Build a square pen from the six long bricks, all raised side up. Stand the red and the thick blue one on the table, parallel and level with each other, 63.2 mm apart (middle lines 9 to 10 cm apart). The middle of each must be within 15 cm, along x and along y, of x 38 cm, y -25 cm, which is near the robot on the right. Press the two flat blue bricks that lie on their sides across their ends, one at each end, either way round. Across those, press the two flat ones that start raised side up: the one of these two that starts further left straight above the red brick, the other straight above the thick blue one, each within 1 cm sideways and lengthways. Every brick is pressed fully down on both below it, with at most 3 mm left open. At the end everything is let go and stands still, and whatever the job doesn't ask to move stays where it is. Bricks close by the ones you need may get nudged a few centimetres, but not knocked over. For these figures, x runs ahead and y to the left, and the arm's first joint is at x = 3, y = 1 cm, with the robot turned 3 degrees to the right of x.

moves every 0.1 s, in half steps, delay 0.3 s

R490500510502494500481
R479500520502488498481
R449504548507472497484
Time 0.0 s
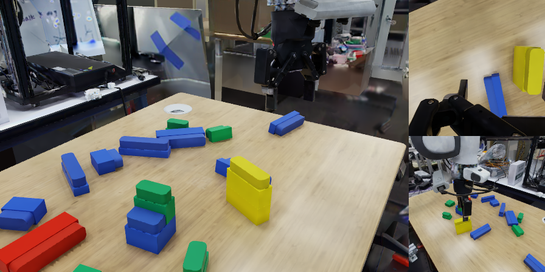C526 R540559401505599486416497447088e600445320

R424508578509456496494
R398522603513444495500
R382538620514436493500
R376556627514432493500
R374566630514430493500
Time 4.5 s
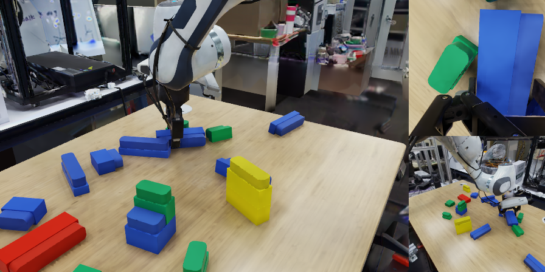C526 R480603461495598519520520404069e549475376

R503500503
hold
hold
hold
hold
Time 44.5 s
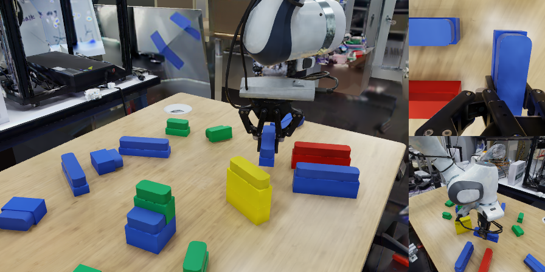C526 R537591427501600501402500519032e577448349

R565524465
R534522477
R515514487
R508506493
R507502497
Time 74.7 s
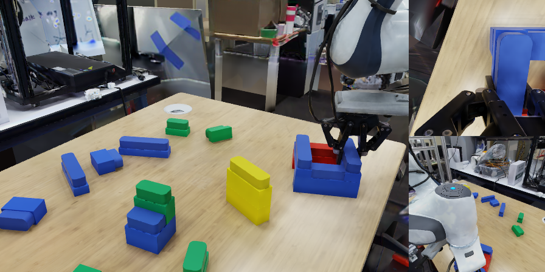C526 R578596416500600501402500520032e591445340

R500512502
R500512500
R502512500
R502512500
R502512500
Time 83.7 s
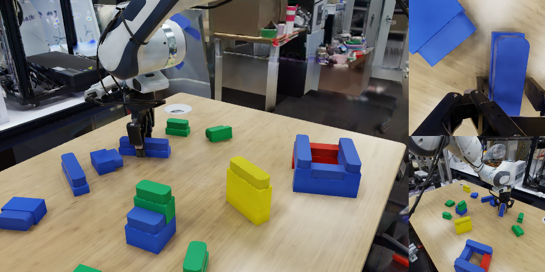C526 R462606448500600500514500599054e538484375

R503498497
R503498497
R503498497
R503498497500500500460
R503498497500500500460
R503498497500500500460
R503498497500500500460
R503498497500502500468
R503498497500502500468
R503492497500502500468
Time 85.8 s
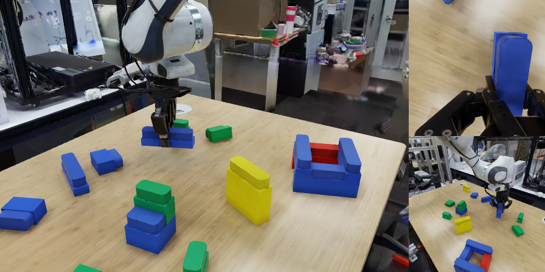C526 R481596442502600499516500599032e548469367

R679434410
R678434414
R675434417505498503490
R677436422507498504490
R672446425508498502490
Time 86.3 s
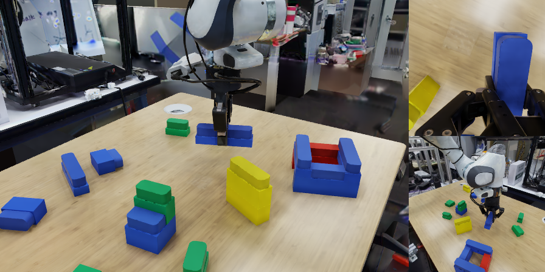C526 R517587426501600497518503598032e571451351

R667456426508498502490
R652478433508498502490
R638496440506498501490
R603510457506498501490
R575516473506496501490
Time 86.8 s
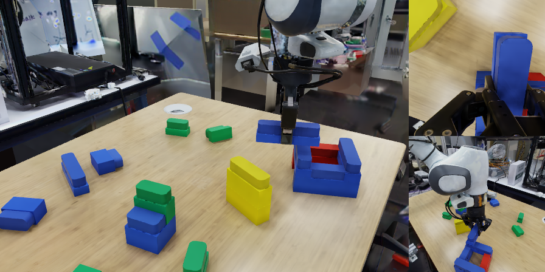C526 R546581414501600497519503598032e590444334

R540514494508496500490
R521510507508496500490
R511502517509496498490
R510496521509496498490
R509494523509496498490
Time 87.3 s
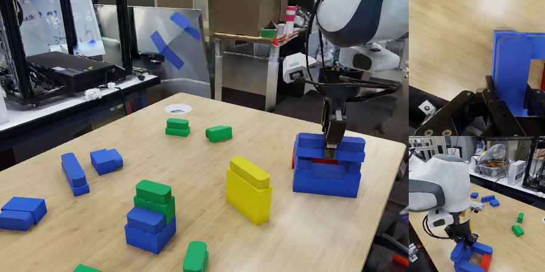C526 R562584405499600496520504598032e599445323

R509494523509498498490
R510494521507498497490
R510494521507498497490
R509494516507498497490
R505496513
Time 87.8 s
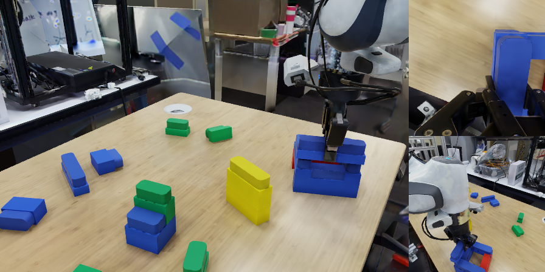C526 R562584405499600497519503598032e599445323

R501496506
hold
hold
hold
hold
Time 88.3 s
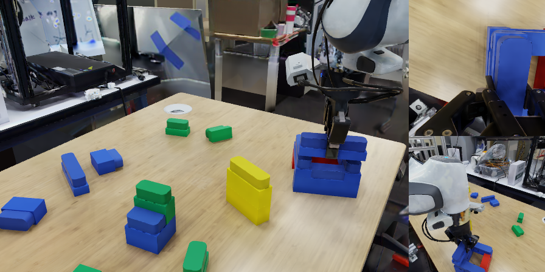C526 R563584407500600500518500598032e599445323

hold
hold
hold
R500502500
R500504500
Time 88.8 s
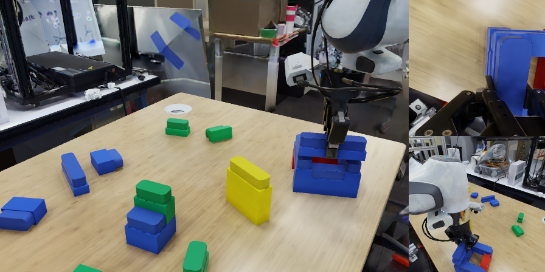C526 R563584407501600500518500598032e599445323

R500510500
R498514500
R498520500
R498528498
R500534498
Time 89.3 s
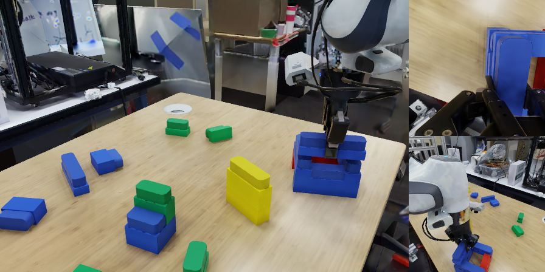C526 R563584407500600501518499598032e599445323

R500536498
R500536498
R498534498
R498532498
R498528498
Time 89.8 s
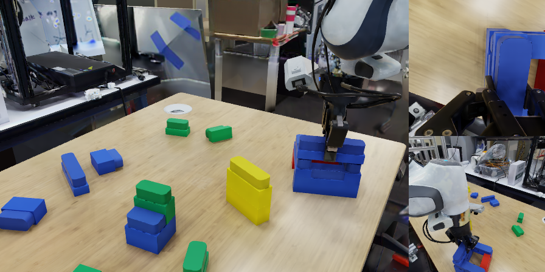C526 R563587407500600501518498598032e598444325

R498528498
R497526497
R497526497
R497526497
R497524497
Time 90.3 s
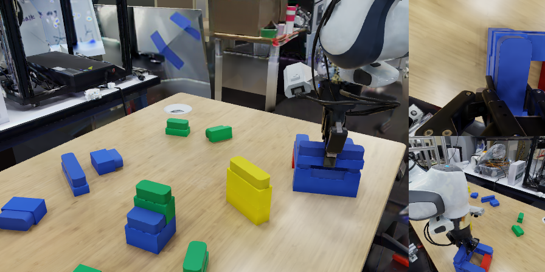C526 R563589407501600502518498598032e596444328

R497522495
R497520495
R497518495
R495518495
R495516495
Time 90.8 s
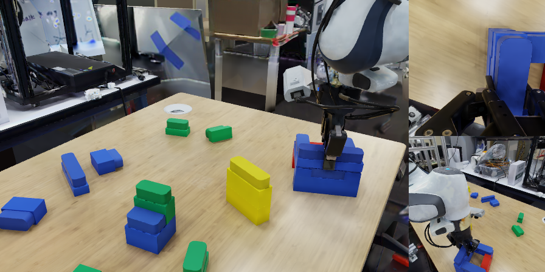C526 R563591408501600502518498598032e595444330

R495514495
R497512495
R497512495
R499512496
R499512496
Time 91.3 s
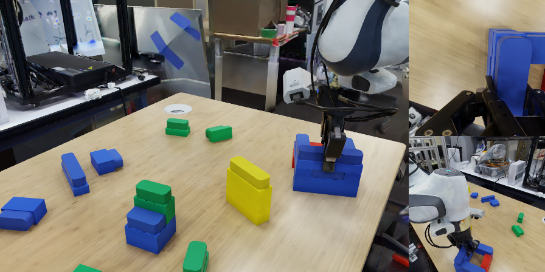C526 R563592407501600501519498598032e594444331

R499512496
R499512496
R499512496
R499512496
R499512496
R499512496
R499510496496498501526
R499508496496498501526
R499504496496498501526
R500498498498498500519
R502474502500498502510
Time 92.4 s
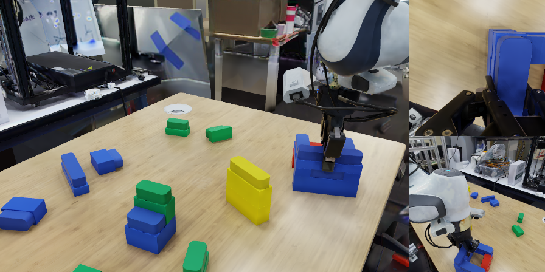C526 R563592407500600501520499598039e594444331

R501452504
R495420503500494502500
R489392502498492500500
R456390503500474500500
R426400502500458500500
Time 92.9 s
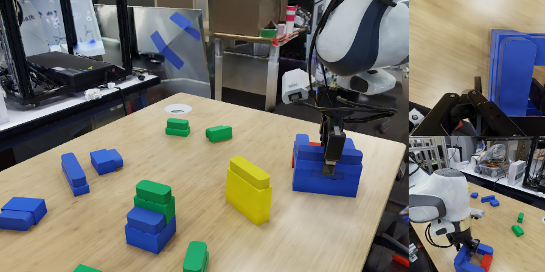C526 R562590407500600500520500598058e595444329

R383432501500436500500
R352460501498420500500
R332482502497412497500
R325498507495408495500
R321506514495406493500
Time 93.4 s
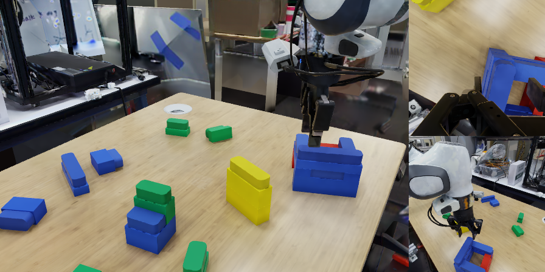C526 R547576408499600503493497600058e598445324

R317512522495404493500
R316514526495404493500
R314514527495404495500
R314512527495404493500
R312510527495404493500
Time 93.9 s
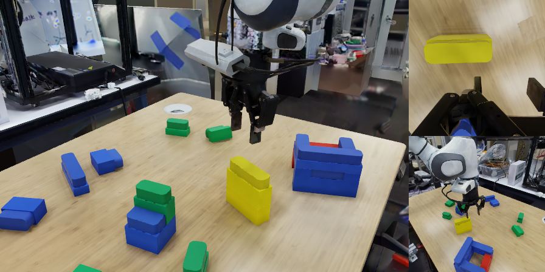C526 R517575407498600503444497583058e586445334

R312508527495404493500
R310508526495404493500
R310508526495404493500
R310508526495404495500
R314512527497406495500
